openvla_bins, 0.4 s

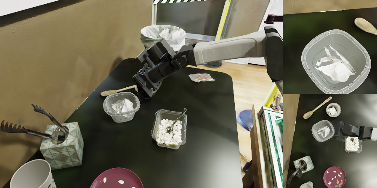R 14 -3 751, -66 37 66, 41 -56 72, 74. Camera 641, 0 -79 -61

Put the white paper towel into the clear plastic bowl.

128 129 128 128 129 127 255
